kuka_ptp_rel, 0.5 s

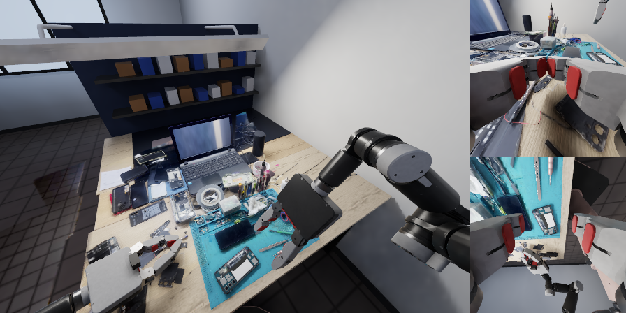R joints -39 81 -144 108 70 -101 -27, 308 -113 126, -14 42 -90, -96 -29 1, 106. L joints -47 -79 84 -127 -84 47 81, 361 212 48, 64 -71 -28, -75 -66 -2, 12. Torso joints 15. Base. Camera 77 1 691, 78 -1 -62, -2 -100 0

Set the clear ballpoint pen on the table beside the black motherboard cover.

L: PTP_REL {A1 -1.08, A2 -0.01, A3 0.79, A4 0.65, A5 1.10, A6 -0.26, A7 -0.84}
L: GRIP(11.9)
SET_base({forward 0.0, left 0.0, turn_left -0.05})
